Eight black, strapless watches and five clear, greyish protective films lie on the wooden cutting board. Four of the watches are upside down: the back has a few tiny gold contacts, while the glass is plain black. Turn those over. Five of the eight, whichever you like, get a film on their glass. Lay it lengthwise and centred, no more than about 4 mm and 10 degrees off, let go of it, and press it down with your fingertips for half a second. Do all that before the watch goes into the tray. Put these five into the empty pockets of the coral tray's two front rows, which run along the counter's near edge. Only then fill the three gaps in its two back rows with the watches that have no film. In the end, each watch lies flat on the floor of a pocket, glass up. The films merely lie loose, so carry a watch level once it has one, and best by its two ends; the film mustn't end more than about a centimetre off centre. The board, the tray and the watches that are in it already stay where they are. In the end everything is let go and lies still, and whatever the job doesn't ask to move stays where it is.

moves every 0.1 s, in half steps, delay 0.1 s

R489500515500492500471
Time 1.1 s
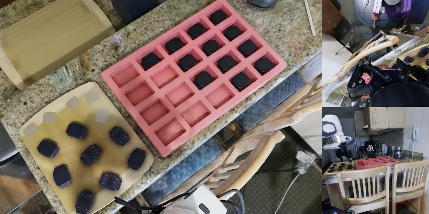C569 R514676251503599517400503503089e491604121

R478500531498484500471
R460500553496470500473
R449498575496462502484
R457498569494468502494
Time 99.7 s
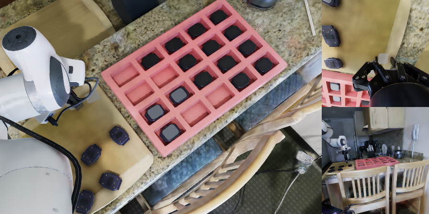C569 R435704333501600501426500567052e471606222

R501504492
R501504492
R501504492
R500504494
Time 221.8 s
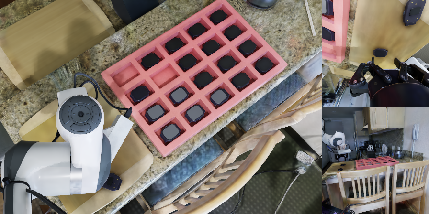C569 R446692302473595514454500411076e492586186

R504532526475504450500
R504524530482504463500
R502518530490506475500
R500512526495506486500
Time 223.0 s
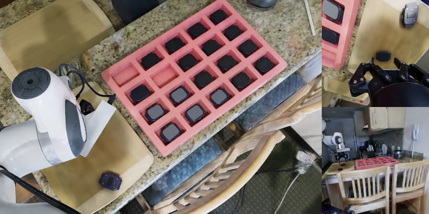C569 R447697305500600500452500412076e484590198

hold
R500498496
R500498496
R500498496
R500498496
R500498496
R500498496
R500498496
R500498496
R500498496
R502500496
R502502496
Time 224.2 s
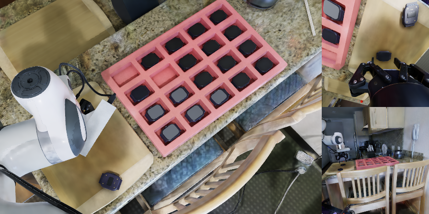C569 R447697305500600500451500413076e484590198

R502502496
R502502496
hold
hold
hold
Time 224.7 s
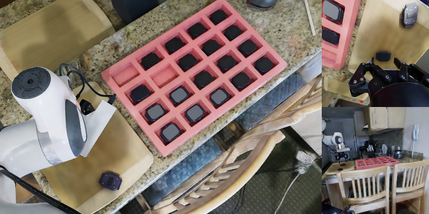C569 R447697305500600500451500413076e484590198

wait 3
R500512500
R502520498500498500500
R502524498
R502526502
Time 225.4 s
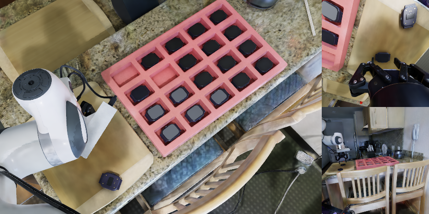C569 R447698304500600499451499413076e484590197

R500520506
R497520510
R497522512
R497524512
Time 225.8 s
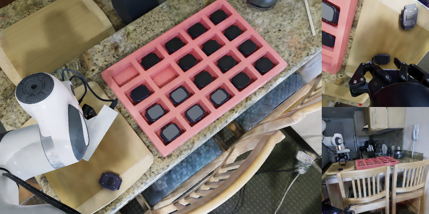C569 R448700302500600499451499413076e484590197

R497524514
R495520514
R495516516
R495512516
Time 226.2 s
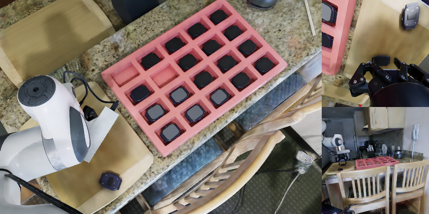C569 R448702302500600499451499413076e484590198

R495510516
R495510516
R495510516
R495510514
R495508510
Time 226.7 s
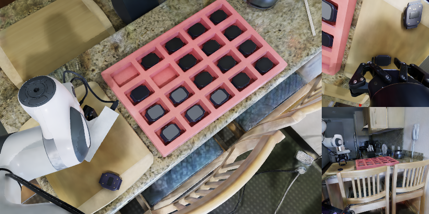C569 R448703303500600500452500412076e484590198

R496504506
R496498504
R496496504
R496494504
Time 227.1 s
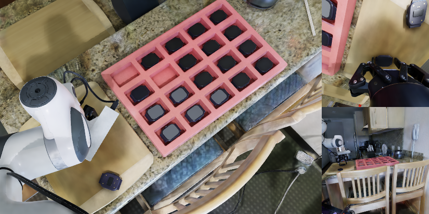C569 R448704304500600500452500412076e483590199

R498496502
hold
hold
hold
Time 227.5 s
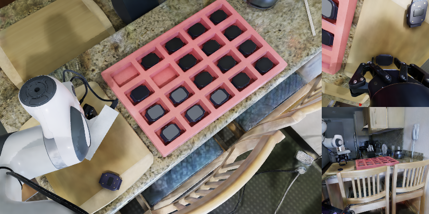C569 R448703304500600501452501412076e483590199

hold
R498500498498500500479
R498500498498500500479
R500500498498500500482
R500500498498500500492
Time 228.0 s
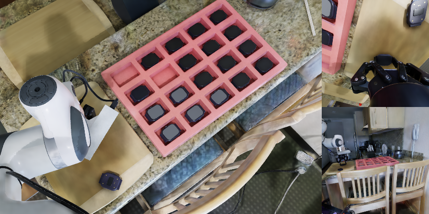C569 R447703304500600501452500412062e483590199

R502502496498500500494
R502500498500500500494
R500500498500500498494
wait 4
R502482498
R502466498
